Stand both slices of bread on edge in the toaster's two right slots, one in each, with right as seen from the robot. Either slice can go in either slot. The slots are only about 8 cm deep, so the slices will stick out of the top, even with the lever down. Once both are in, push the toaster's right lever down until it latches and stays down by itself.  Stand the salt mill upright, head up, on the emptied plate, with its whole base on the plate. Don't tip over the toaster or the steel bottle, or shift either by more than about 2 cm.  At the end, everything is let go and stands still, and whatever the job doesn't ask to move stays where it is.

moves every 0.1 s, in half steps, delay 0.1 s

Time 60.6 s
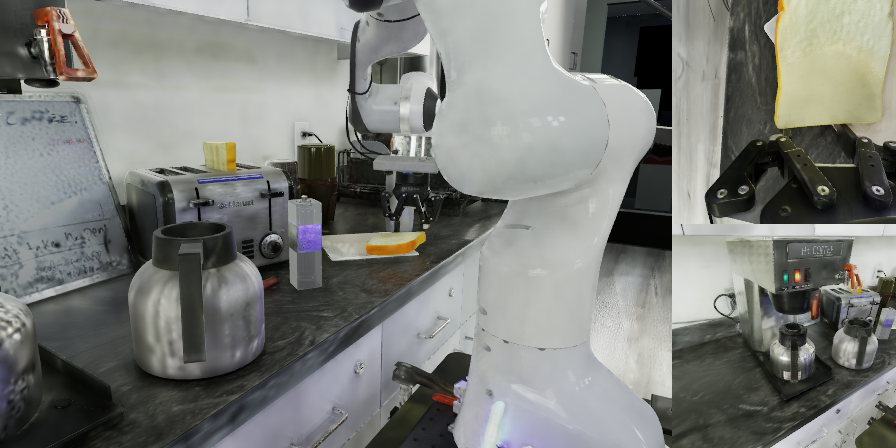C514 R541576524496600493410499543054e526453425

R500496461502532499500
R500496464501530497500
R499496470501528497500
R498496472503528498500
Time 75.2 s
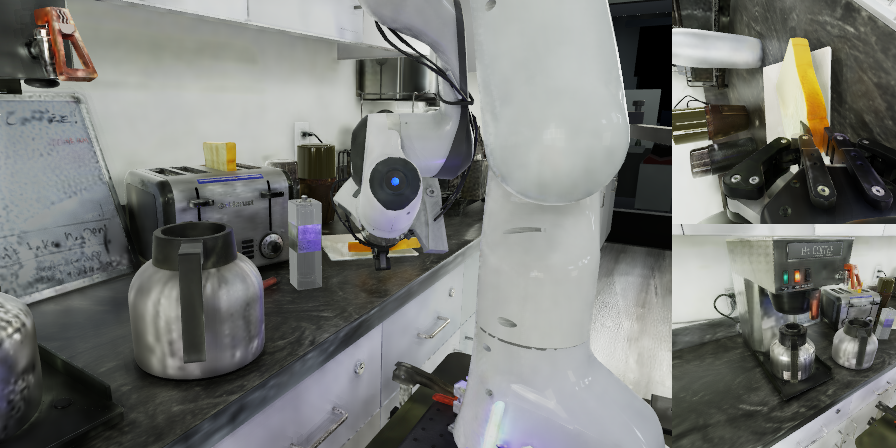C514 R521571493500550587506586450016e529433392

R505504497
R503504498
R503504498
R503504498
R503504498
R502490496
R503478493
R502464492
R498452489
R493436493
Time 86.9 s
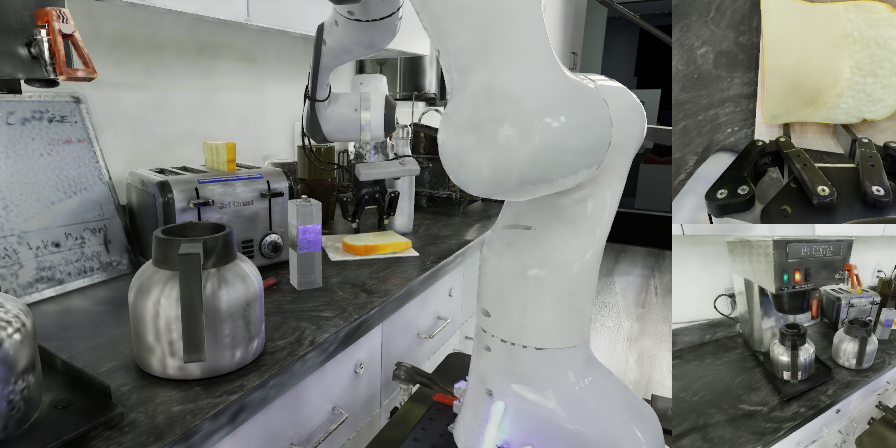C514 R520576530502600507405504470054e520453421

R530496470502536499500
R528496469502536499500
R526494468502538496500
R526494468502538496500
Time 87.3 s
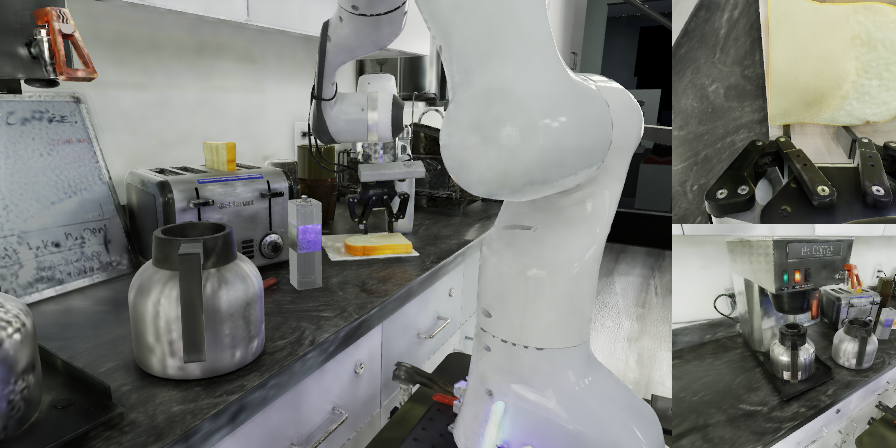C514 R525576525503600507401504488054e520451418

R523494470502536496500
R521494474503530498500
R517492479502526499500
R513492487502520499500
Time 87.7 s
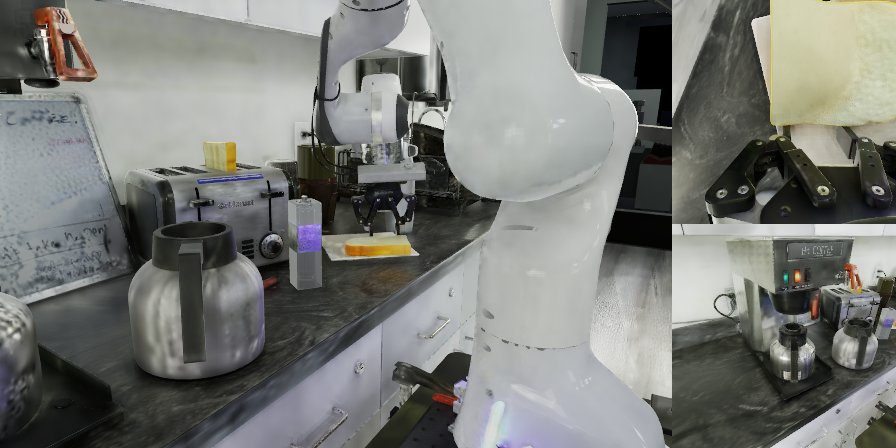C514 R528576520505600506400505502054e520449416

R510490490502518499500
R510490490503518498500
R511492488503520498500
R510492486503522498500
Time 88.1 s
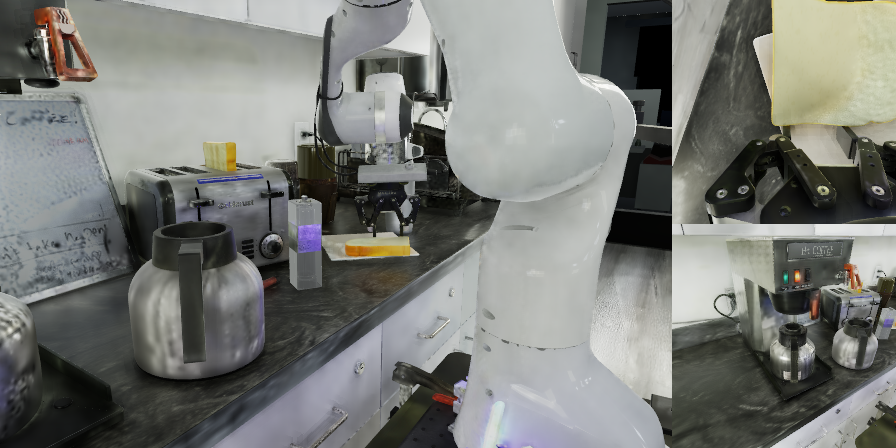C514 R529576518505600505400504508054e520448415

R507492493503516498500
R505492497503512498500
R502490503503508498500
R503490505503506498500
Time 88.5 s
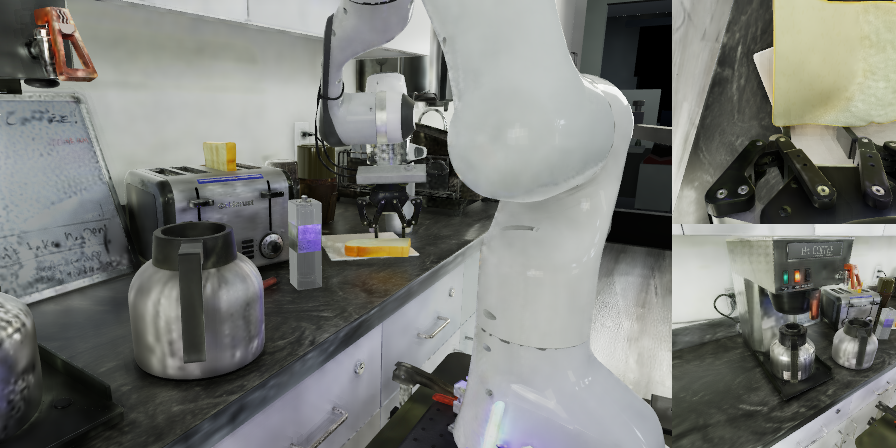C514 R530576516505600505401504514054e520447414

R503490508503506498500
R503490508503506498500
R502492506
R501496504
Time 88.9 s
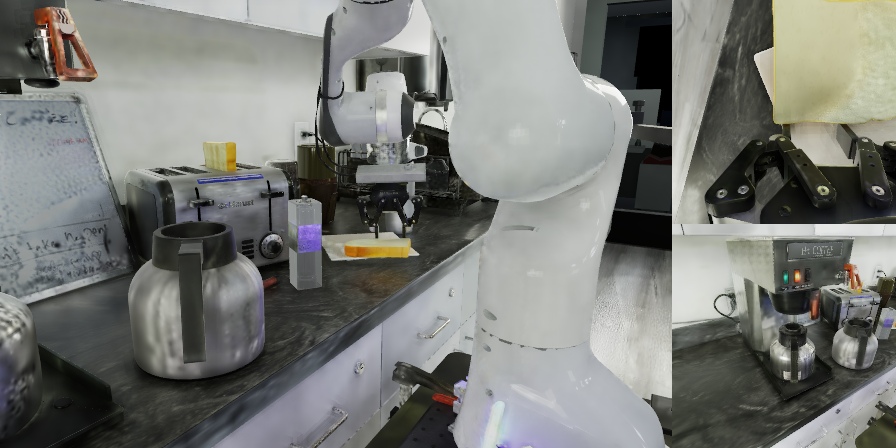C514 R530575517506600506401505516054e520447413

R501498504
hold
hold
hold
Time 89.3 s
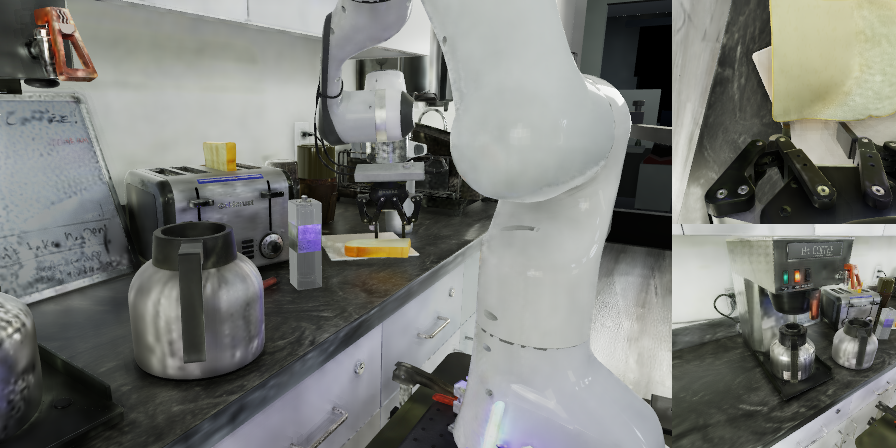C514 R530575517506600506402505517054e520446412

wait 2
R501470502
R500436500
R501422487502502506500
R500418468503504512500
R505436439507508524500
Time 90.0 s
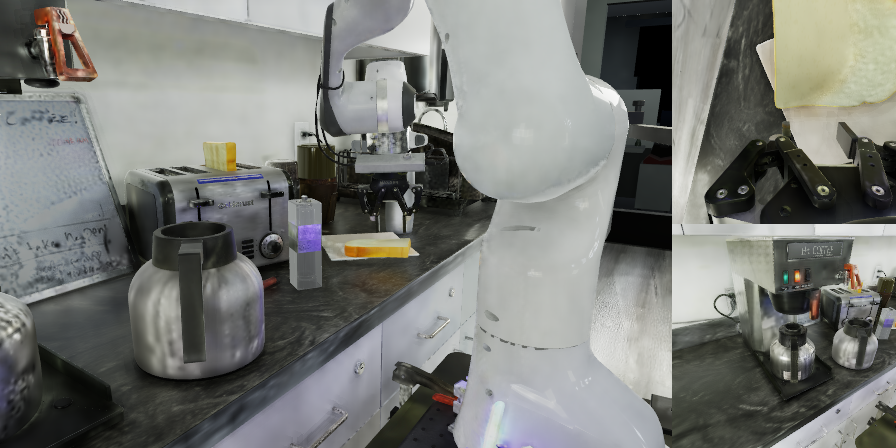C514 R530568519506599509402504518054e521444410

R509456417511512531500
R510472404516514538500
R504480398519514543500
R500480396521512546500
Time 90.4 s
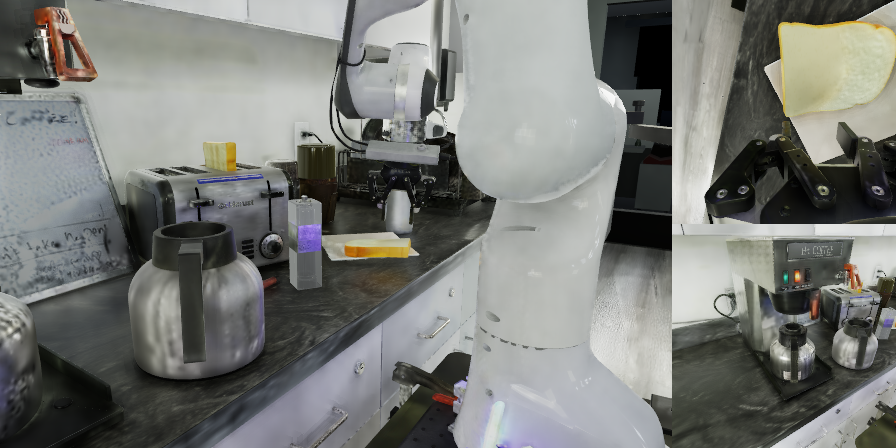C514 R533563509492598517404488526054e533435400

R501478398524512546500
R502474400525512548500
R503472404528514549500
R502472414528514549500
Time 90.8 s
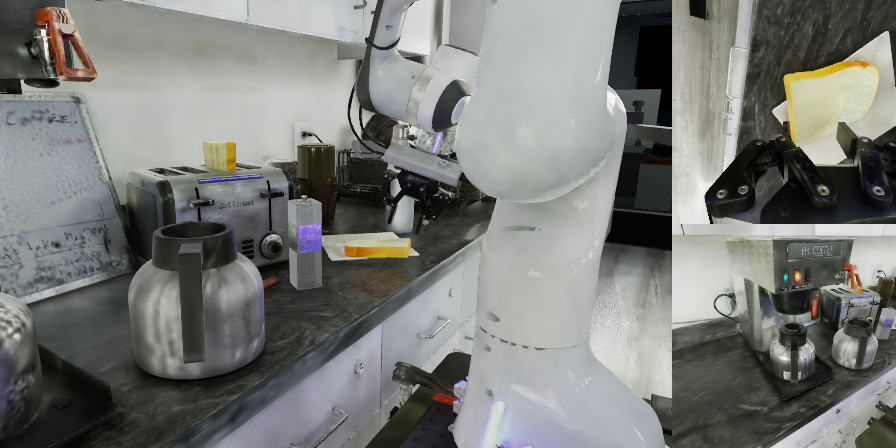C514 R535563495473592529413464533054e548430390

R503472423527516547500
R502476438527516544500
R499478452526516543500
R498482468524516539500
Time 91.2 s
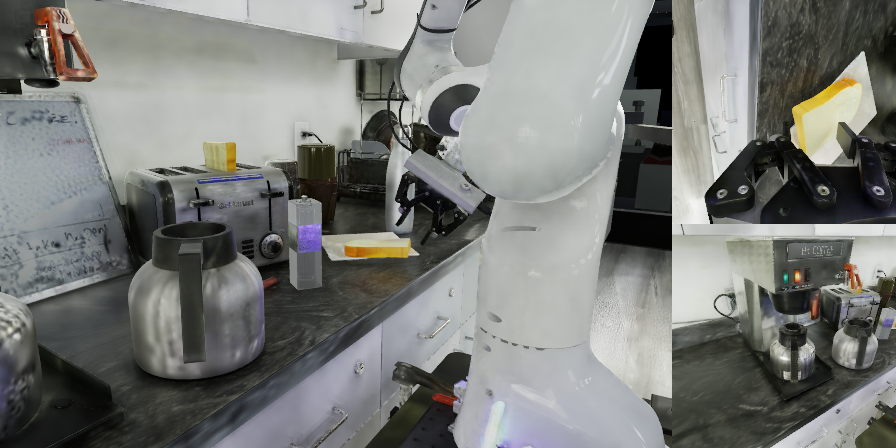C514 R536563483458580542427442537054e560428382

R497486481523516538500
R493490497522516536500e527504489
R497494509520518533500
R501500523517518529500
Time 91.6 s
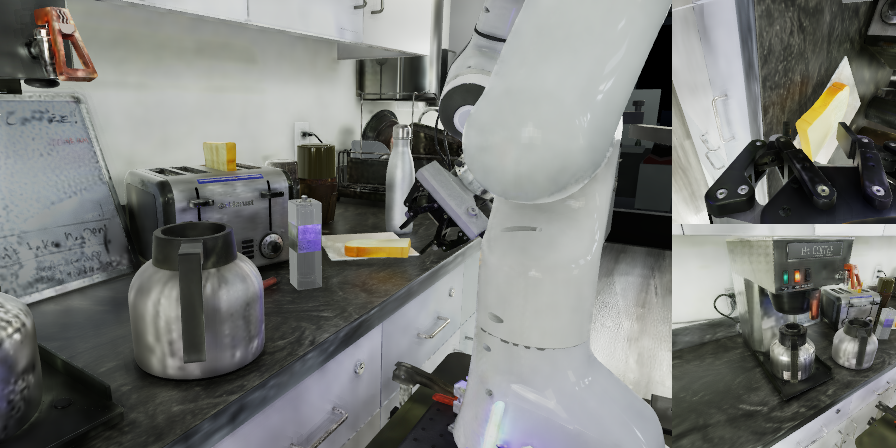C514 R535564479450570551441429539054e567429380

R510504532517518525500
R516508535515518522500
R520508533512512511500
R520508533510512508500
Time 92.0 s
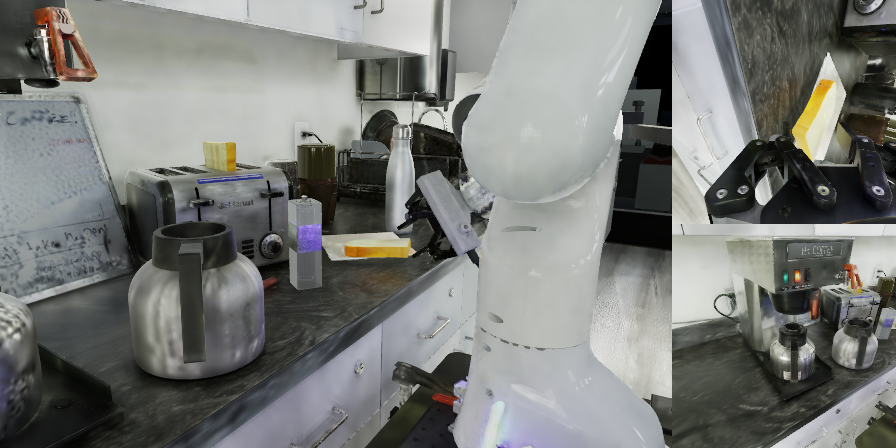C514 R534565479445558560458419541054e563429383

R517508532511512509500
R517510532512512511500
R517512529511514512500
R519510528509510506500
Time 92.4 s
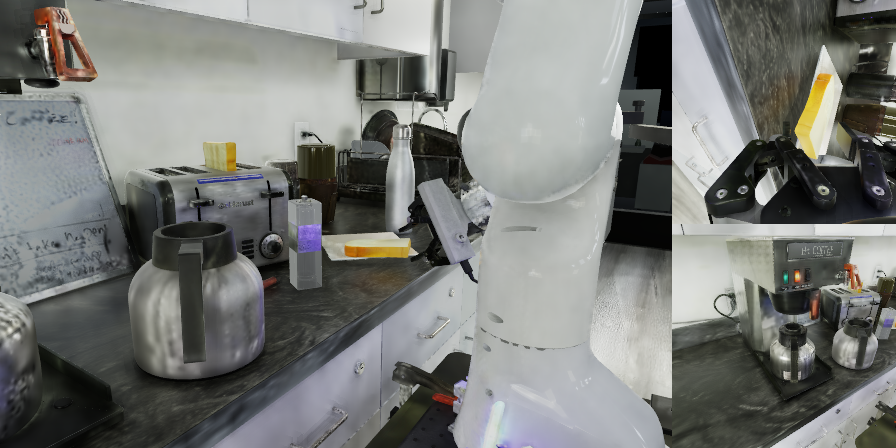C514 R534567481445553564466415541054e557429387

R517506525508506502500
R517500525507504500500
R514494524507502500500
R511490524507502500500
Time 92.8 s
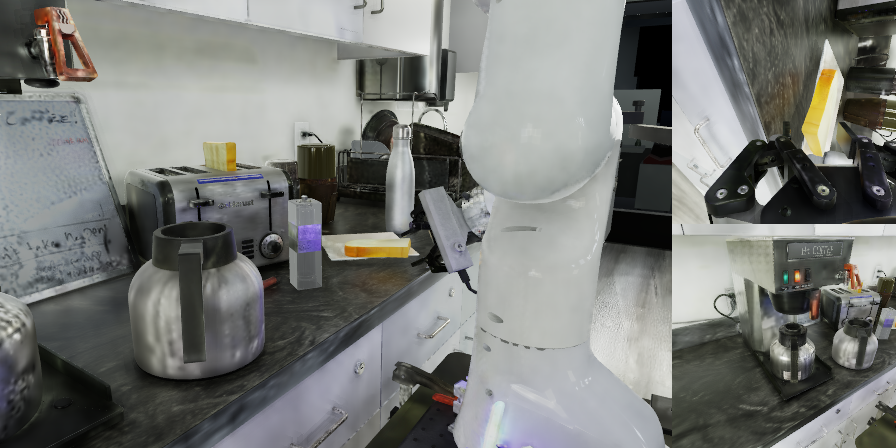C514 R535569481446552566469414541054e551429391

R511488524507502500500
R512490521
R511492519
R508494512
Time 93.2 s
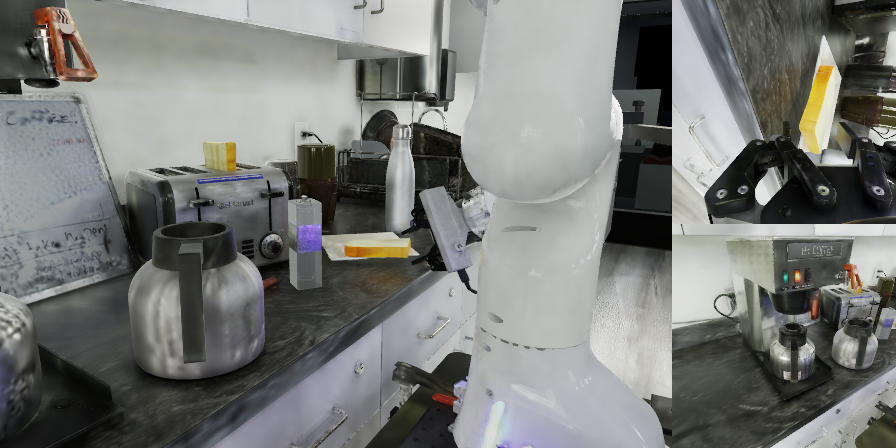C514 R536568483446550568470413540054e549430392

R504498507
hold
hold
hold
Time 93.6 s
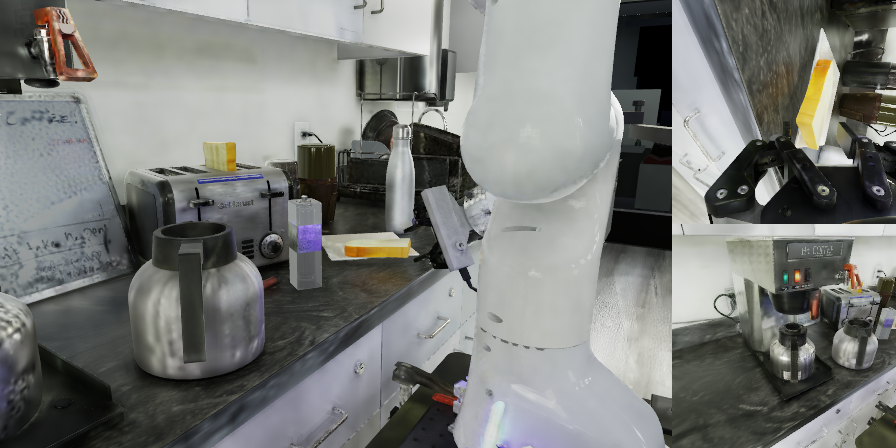C514 R537568484446550568470413539054e549430393

hold
hold
R487506506
R478514515
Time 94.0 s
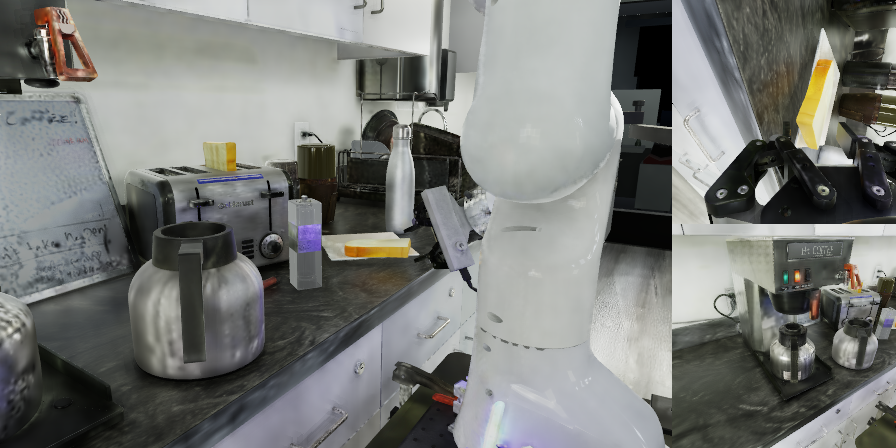C514 R536568484446549569470413539054e548430393

R471520522497498499500
R469526526
R477524520494498499500
R480524521493500500500
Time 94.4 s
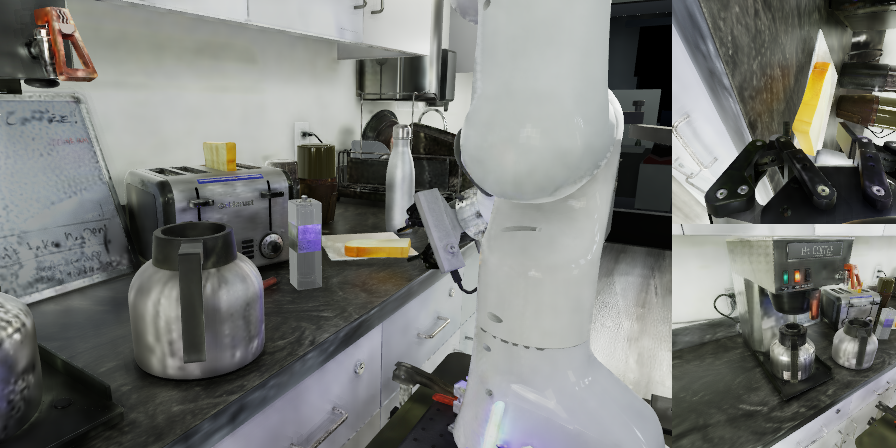C514 R533569487446548569469412537054e542432396

R482522520493500500500
R482518520
R483514514
R483512514
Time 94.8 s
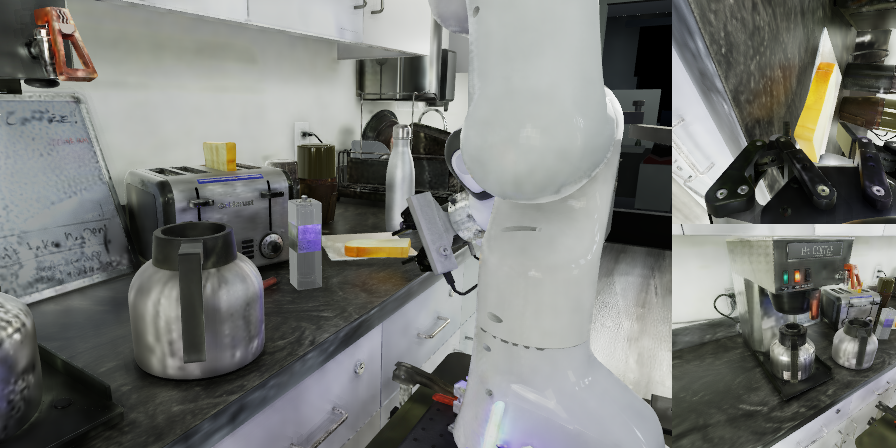C514 R531571490446549568469413538054e537433399

R483510514
R481508515
R481508515
R483508511
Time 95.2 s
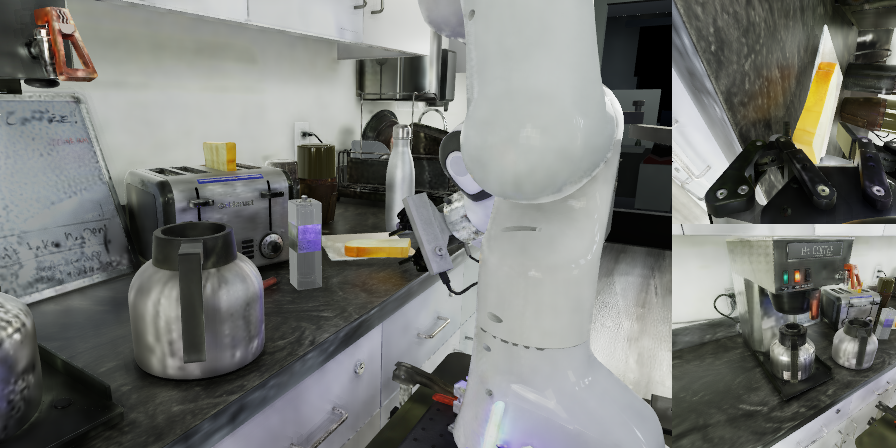C514 R530571492446549568468413538054e535434401

R487508506
R489506502
R490506500
R490504500
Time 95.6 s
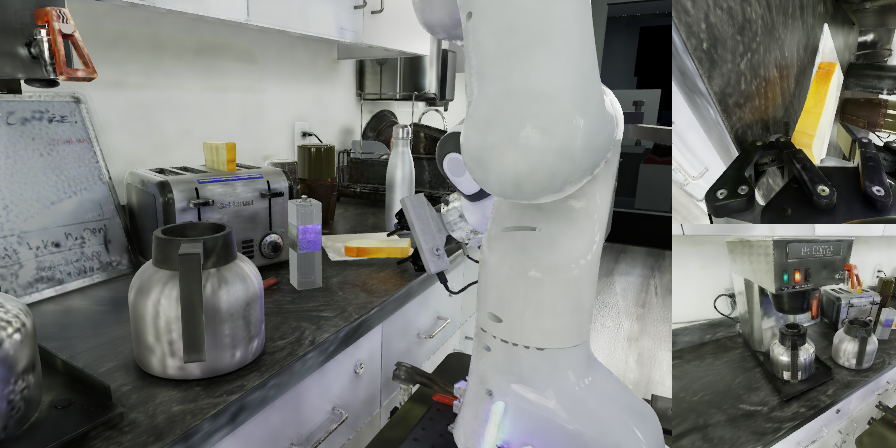C514 R529572493446550568468413538054e533435401

R490504500
R490504500
R493504500
R494502499
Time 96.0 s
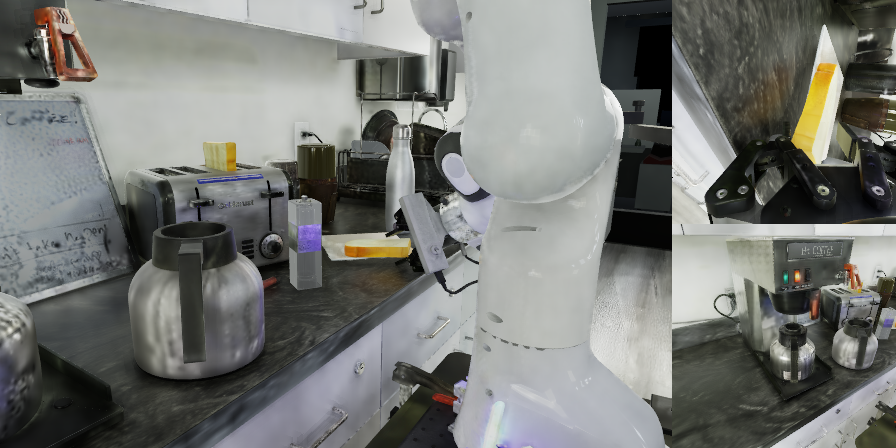C514 R529572493446550568470413539054e533435402

hold
hold
hold
hold
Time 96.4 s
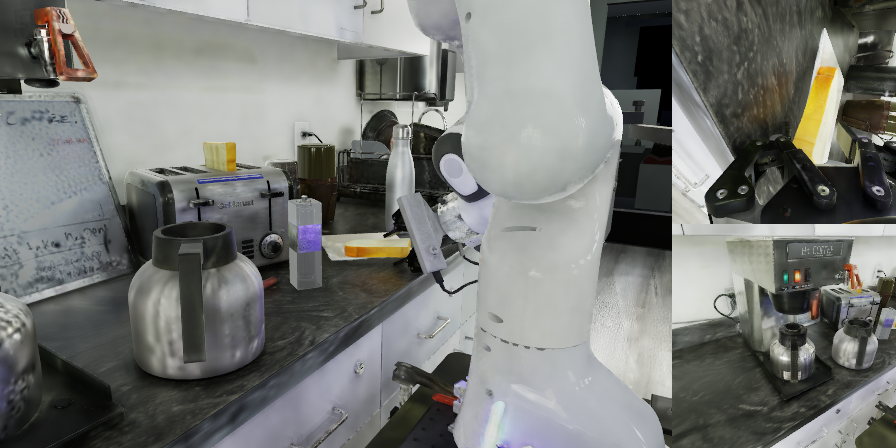C514 R528572493446550567469414540054e532435402

hold
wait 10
R500500500500500500460
R500500500500500500460
R500498500501500502460
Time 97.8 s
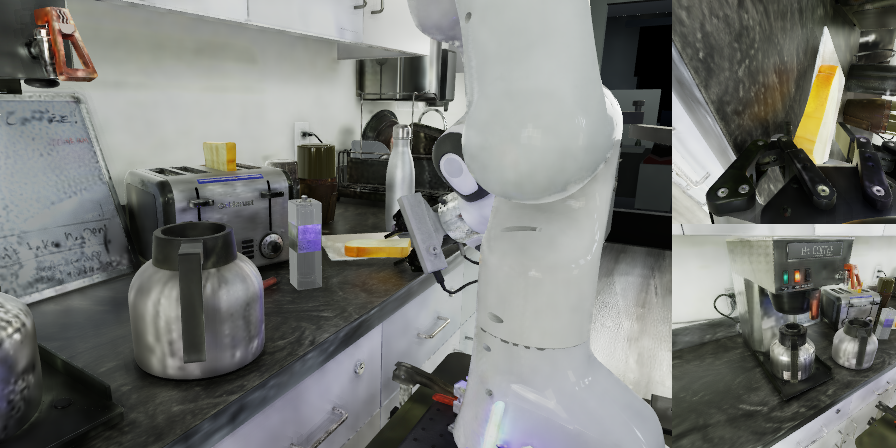C514 R528573493446551567469414540042e532435402

R498498501501500502460
R498498501501500502468
R498498501501500502478
R498502497500500500482
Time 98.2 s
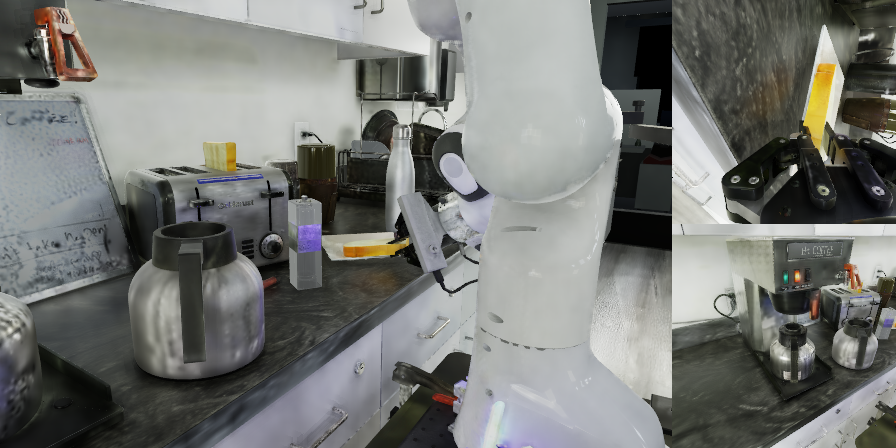C514 R528572493446550568470413540017e532435401

R498506494500498500483
R500508493499498498483
R500508493
R500508493
R500508493
R500508493
R500510493
R500510493
R500510493
R500510493
R500510493
R500510493
R499512491
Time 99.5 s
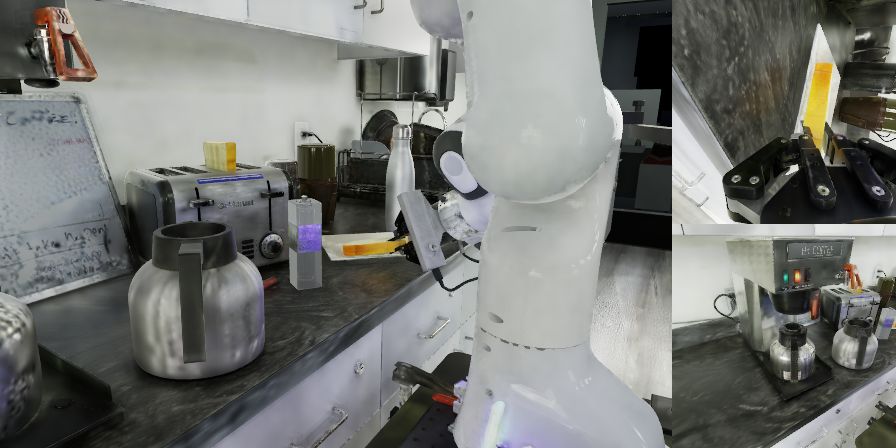C514 R528571494446549568471413539016e534435400

R499512491
R500500490
R500488490
R502478489
R501470487
R504462485498496497486
R505460482498496497488
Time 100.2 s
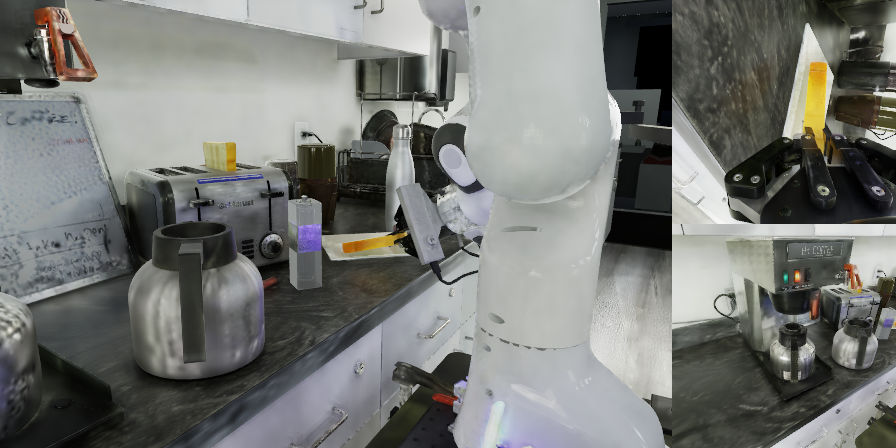C514 R528566495446548569472413539010e539432397

R505454482498496497490
R503446483499496498491
R498426487502496499491
R496408491
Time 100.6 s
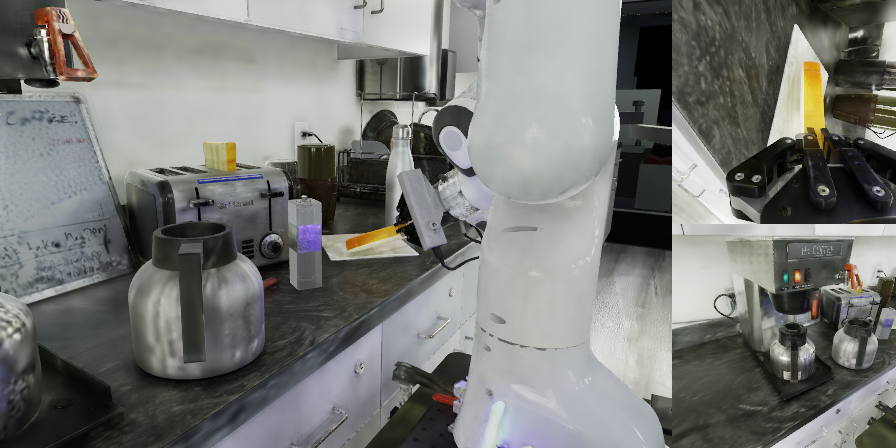C514 R529562494448551568470414542008e548430391

R488384496506492498492
R479362502512488497492
R468346507517482489492
R465336512522478483492
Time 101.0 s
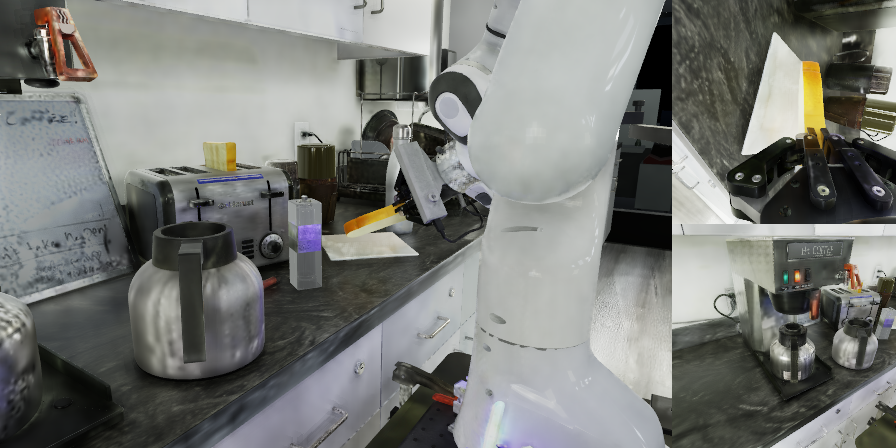C514 R527551493448554566466416542008e566429380

R458330514526472475492
R454328517529470471492e585528430
R449330518529470468492e573530441
R445334518529470468492
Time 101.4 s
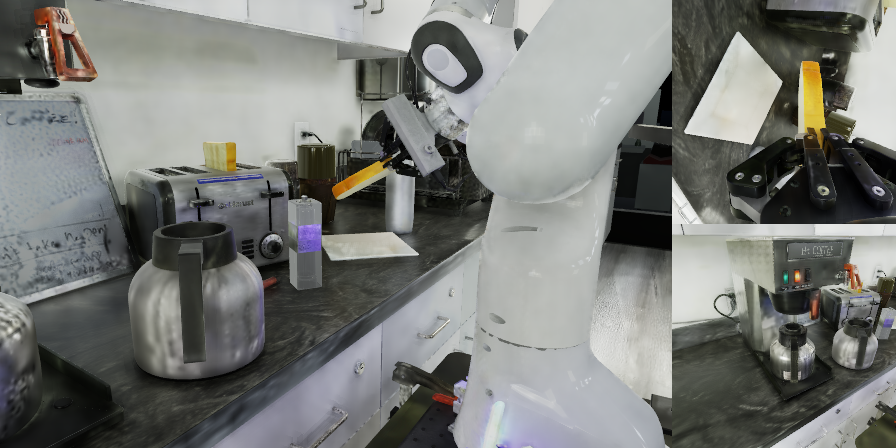C514 R519526495446555564447419524008e580432368

R440346514528470467492
R437362507525468466492e442486421
R438392498522470461492
R437422497519468460492
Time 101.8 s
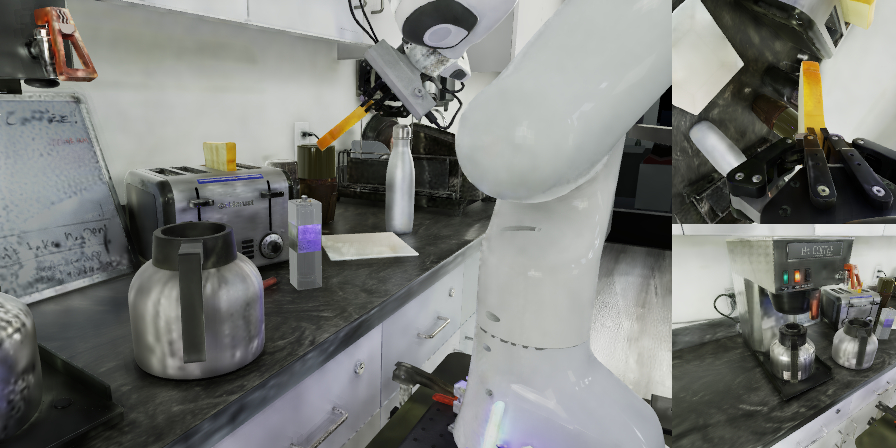C514 R511503498445553565434425505008e580432360

R435448500516468460492
R430460507515468458492
R422476509517468457492
R416490511516468456492
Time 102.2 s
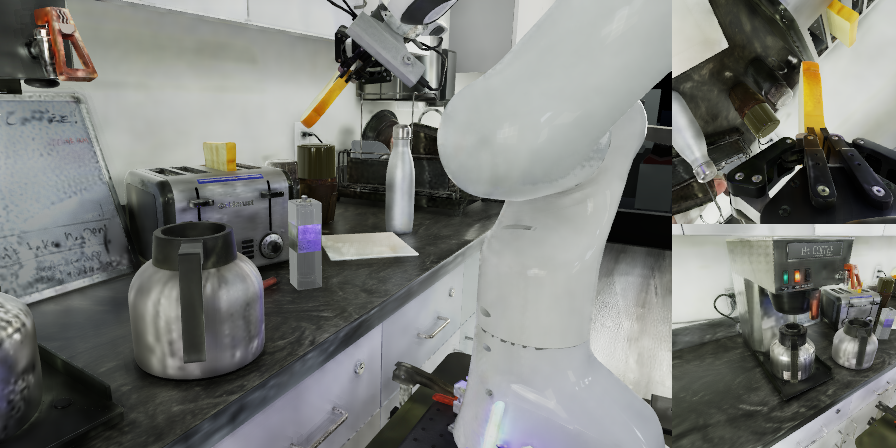C514 R499490497446555563420442483008e571431354

R409510511516468456492
R406524511515466454492
R407536512515468454492
R410544513517468454492
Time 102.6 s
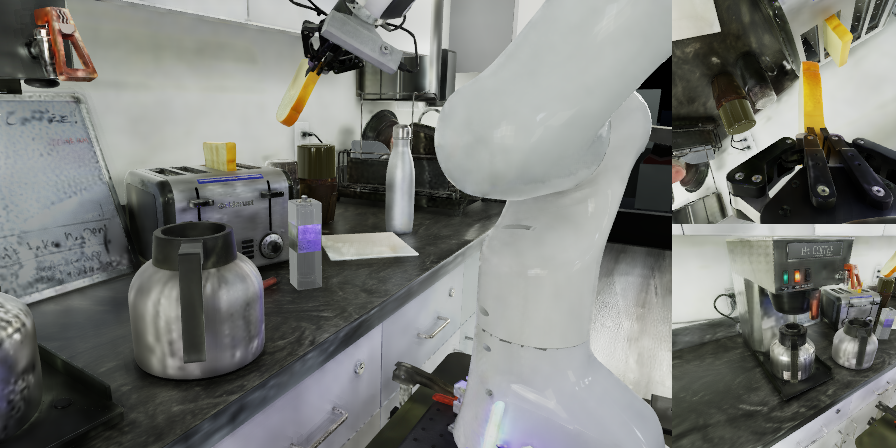C514 R485490496447560560415461465008e564429357

R435540518514476464492
R439542517514478467492
R444540516514480467492
R445536515513480469492
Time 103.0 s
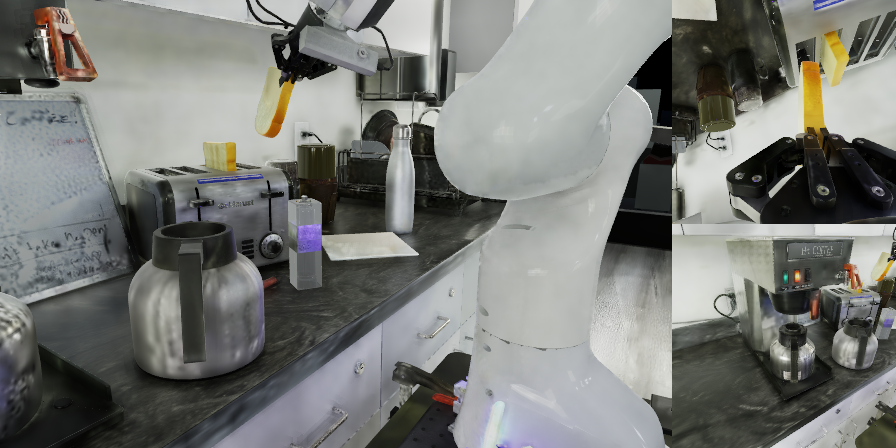C514 R475493496450563559415475454008e559427362

R460530515510486476492
R467528515507488478492
R471528515507488481492
R473526514507488481492
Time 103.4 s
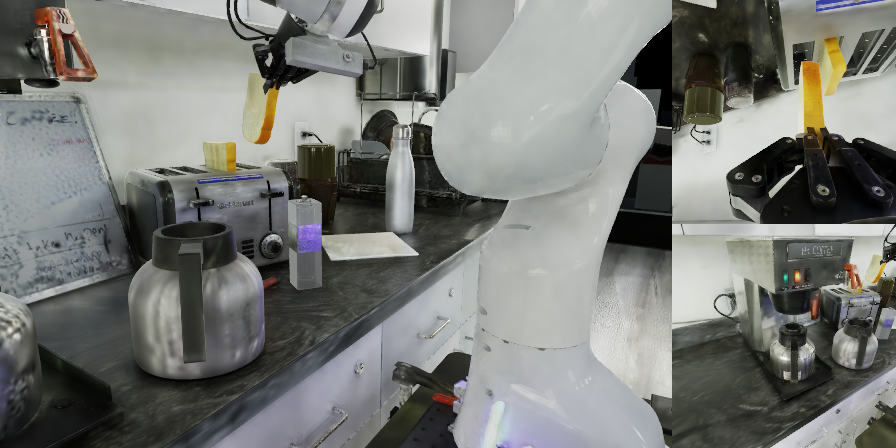C514 R468496496452564559417488446008e554427365

R473526514505490482492
R477524513503490483492
R480524513503492486492
R480524513503494486492
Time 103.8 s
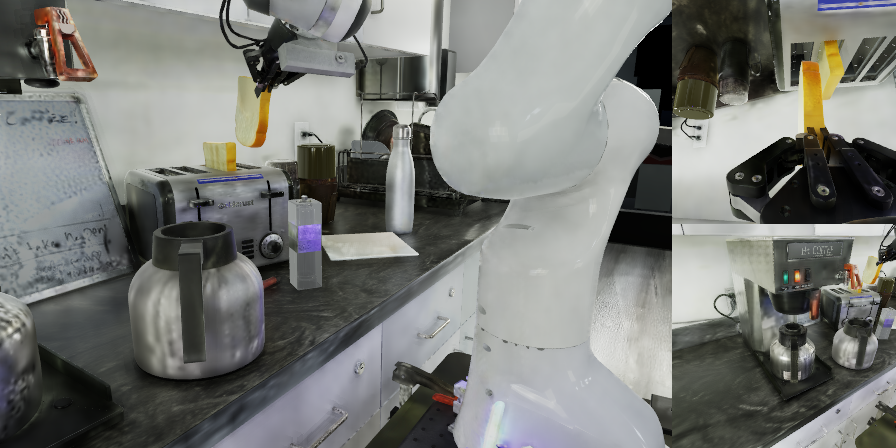C514 R465497496452565559419494442008e552427366

R482524512503494486492
R483522511502496489492
R489520512500498493492
R493518512498498494492
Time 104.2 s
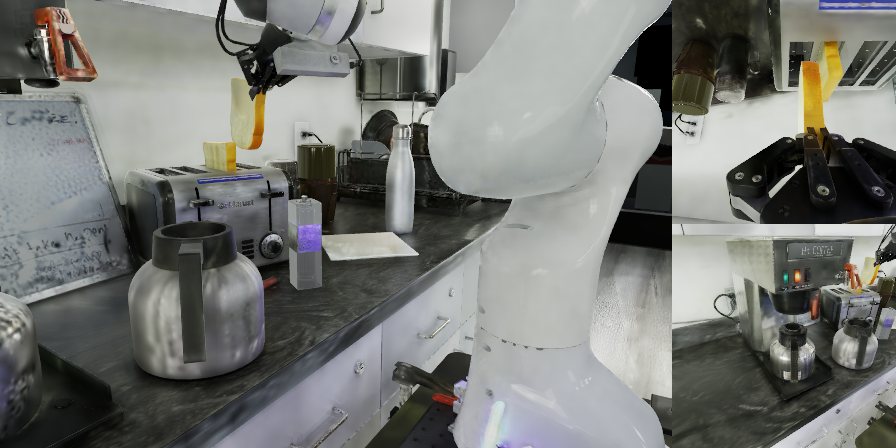C514 R462498496453566559420498439008e550427367

R498518511498500494492
R498516511498500494492
R498516511
R497516509
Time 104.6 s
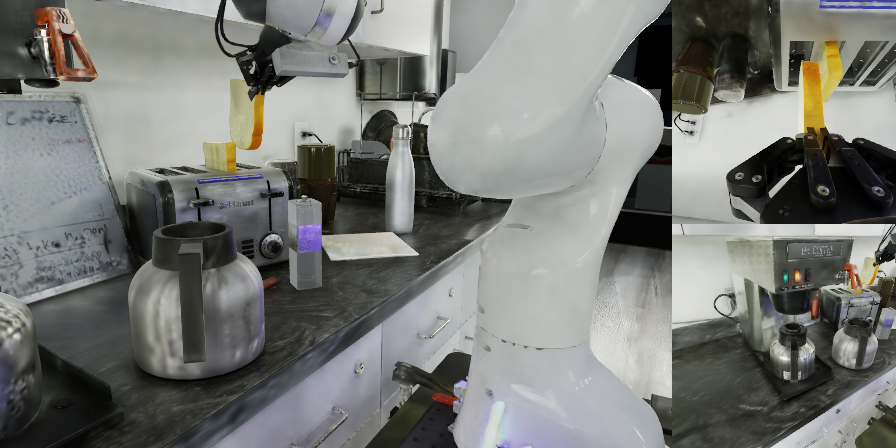C514 R462499496454566560420499439008e549427368

R498516508
R499512506
R499506503
hold
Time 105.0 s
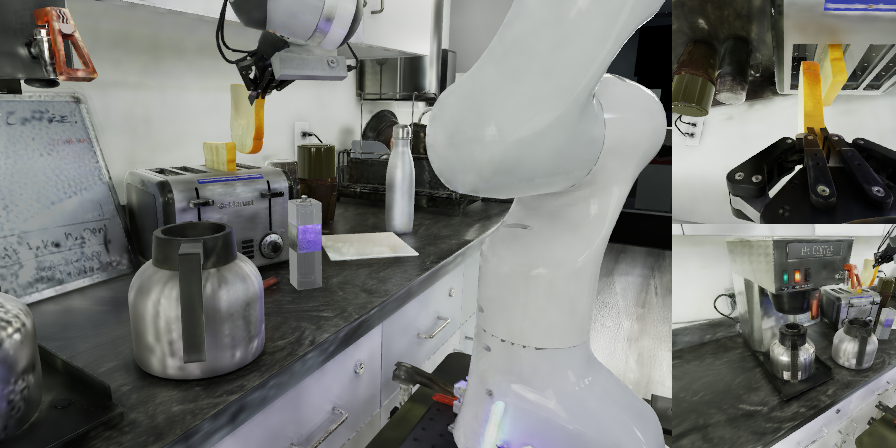C514 R462501498455567559420500440008e548427369

hold
R499498496
R501500494
R502500496
R502500496
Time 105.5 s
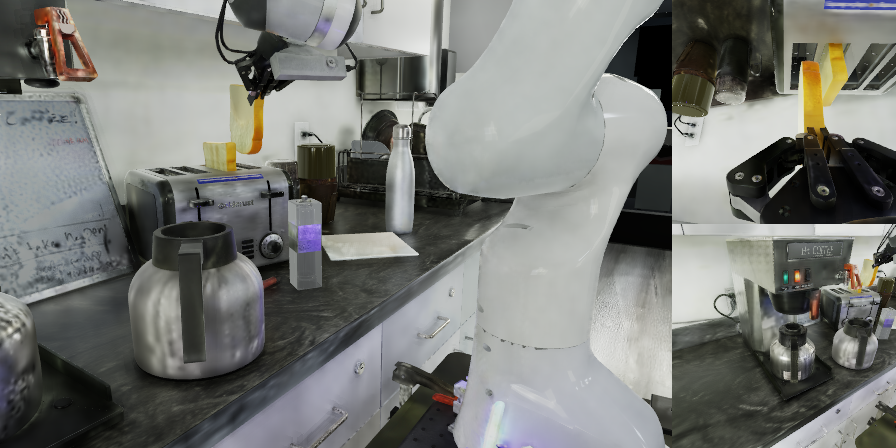C514 R461501498455567559420500440008e548427370

R502498496
R502498496
R503498498
R503498498
R503498498
R503498498
hold
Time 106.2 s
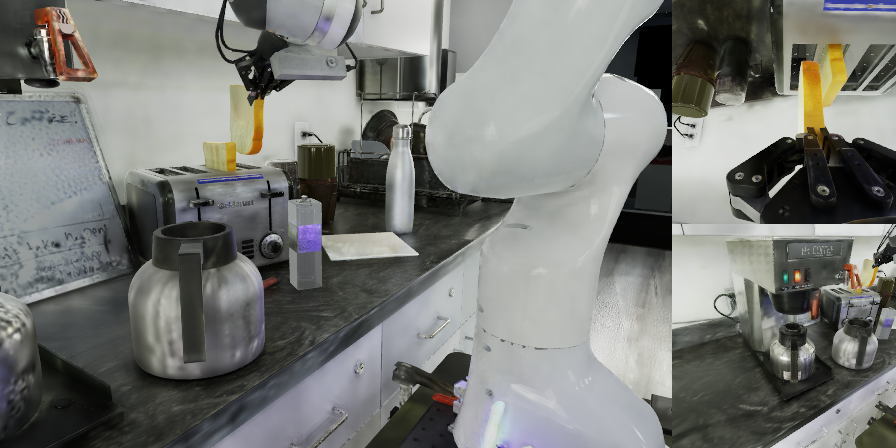C514 R461501498455567559420500439008e548427369

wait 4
R494508509
R486514522
R478520532497500499492
R470524542
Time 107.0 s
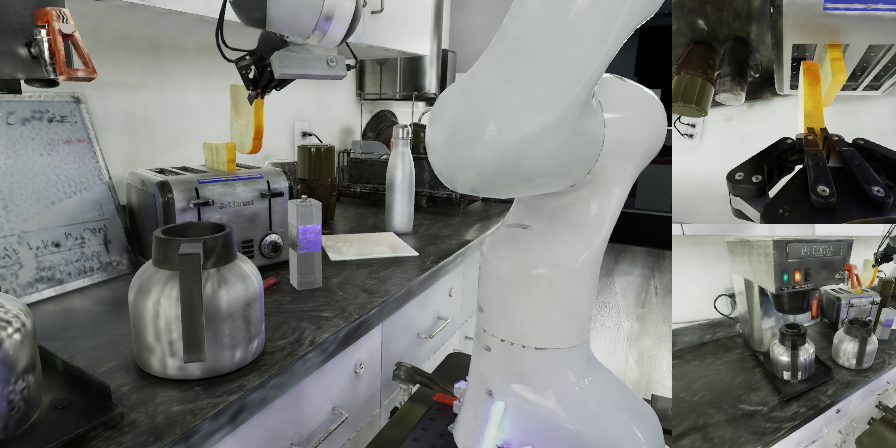C514 R461501498455568559420500439008e547427370

R470530542499500498492
R472536541
R478542532
R479544526
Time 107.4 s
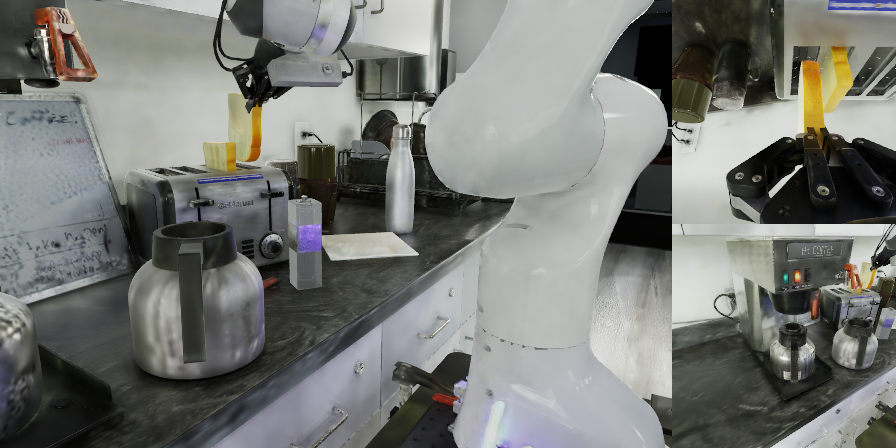C514 R459506501456570557421500439008e545427375

R481546522
R482550520
R481560515
R485566513
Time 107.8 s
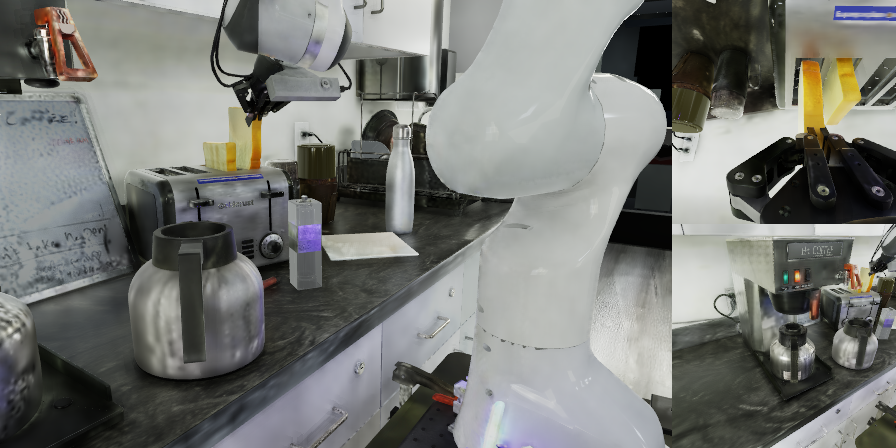C514 R459512502456570557420499440008e542428378

R486558512
R487552513
R488542515
R490538517
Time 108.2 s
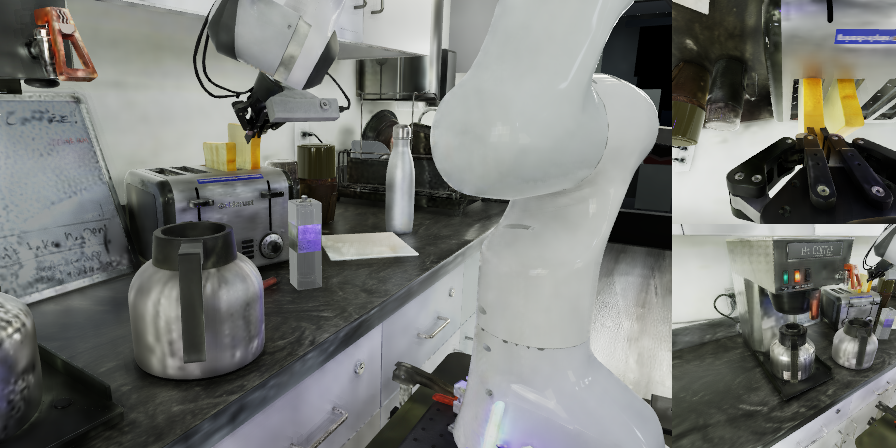C514 R458519502455570556420498439008e539428382

R488536515
R491532516
R492530517
R494532516
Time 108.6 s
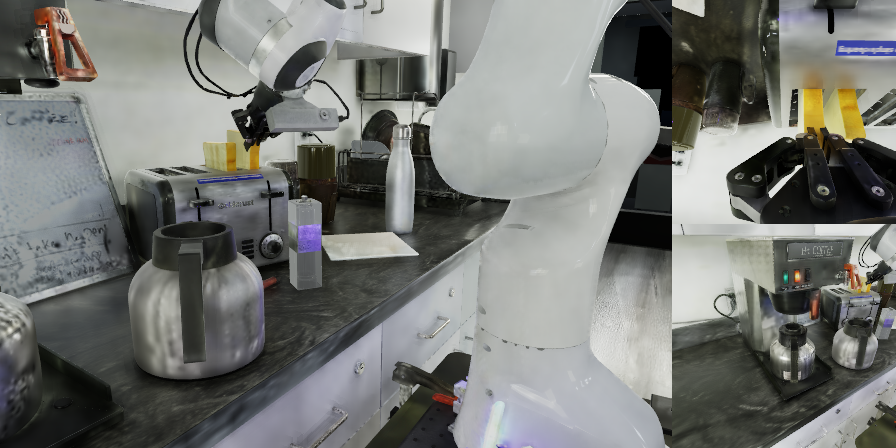C514 R458523502454569556421498439008e536429385

R494532516
R496532515
R496526515
R496522515502504496492
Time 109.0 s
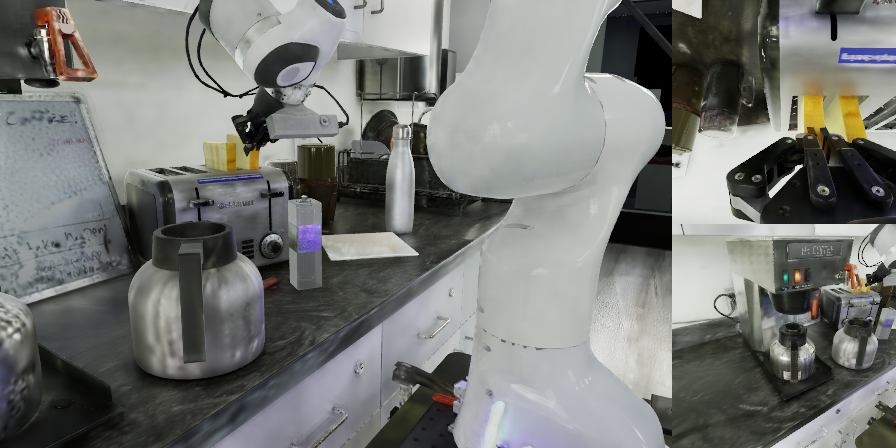C514 R457525502454568557421498438008e535430387

R497518514502504496492
R498516511502504496492
R500516510502504496492
R501516509502504496492
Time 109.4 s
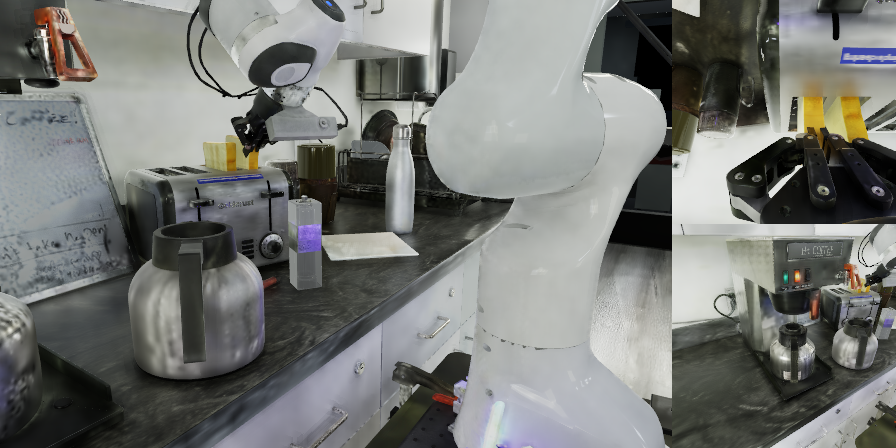C514 R457526503454568557421498438008e534431388

R501514509502504496492
R501512509
R502506506
R502500503
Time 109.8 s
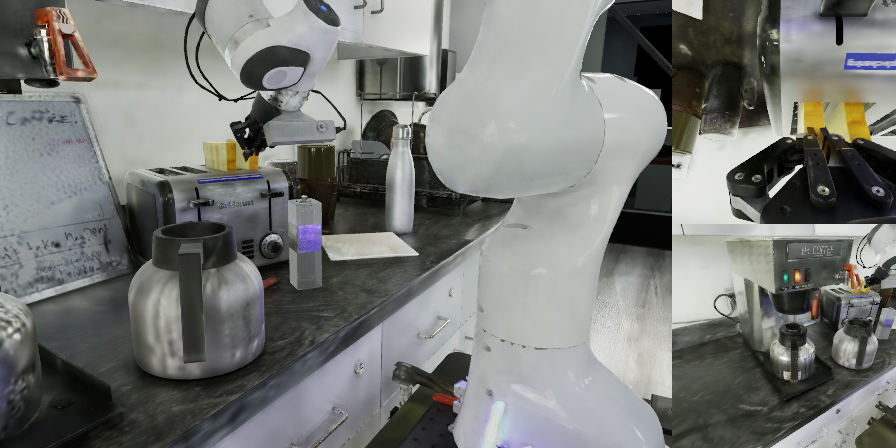C514 R457528504456568558420500439008e533431390

hold
hold
hold
hold
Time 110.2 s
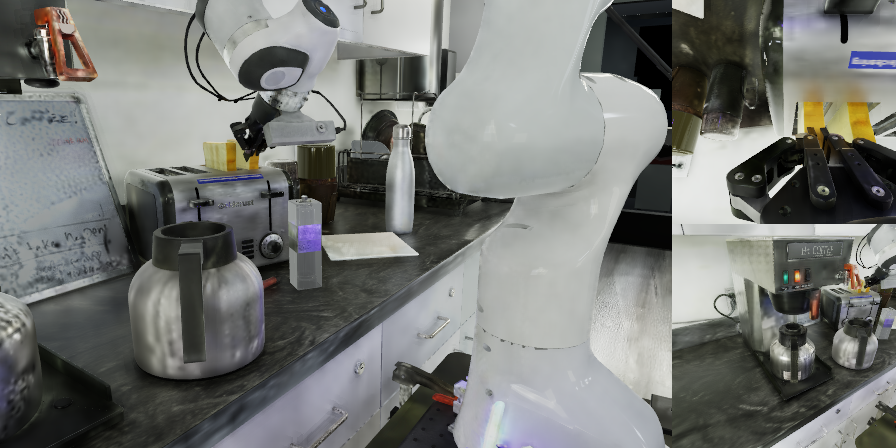C514 R457527504456568558420500440008e532431390

hold
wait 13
R501502497499500498522
R501502497499500498522
R499500498499500498521
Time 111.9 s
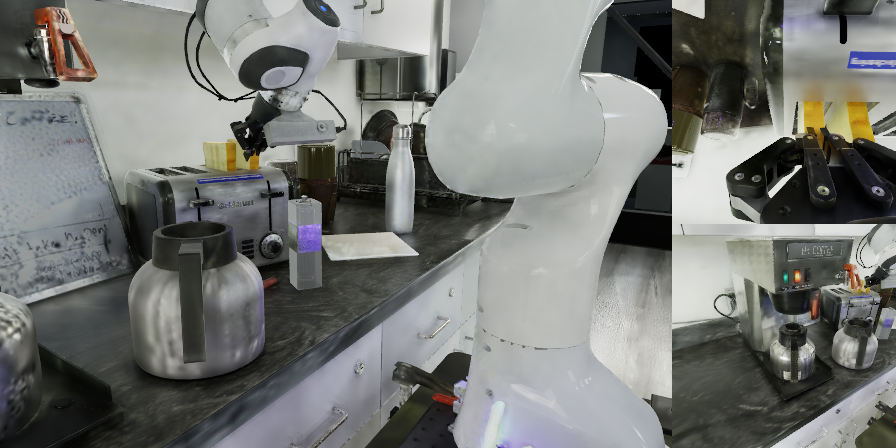C514 R457527504456568558420500440017e533431390

R499502498498500501513
hold
hold
hold
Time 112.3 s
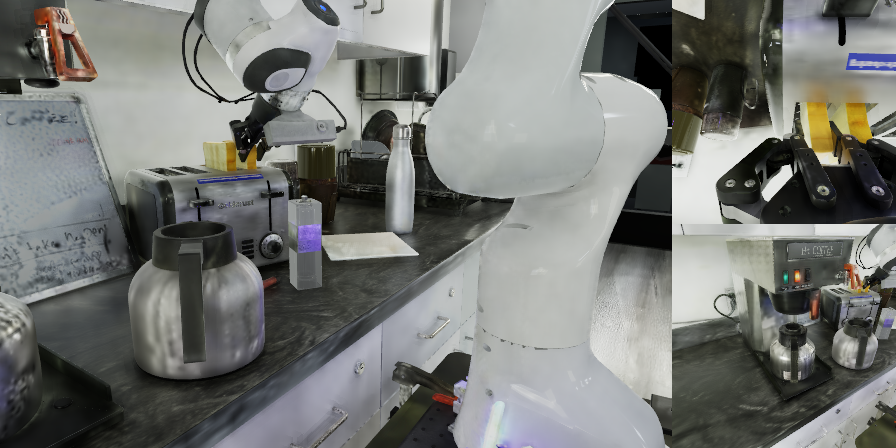C514 R457528504456569558420500440030e533431390

hold
hold
hold
R497498502
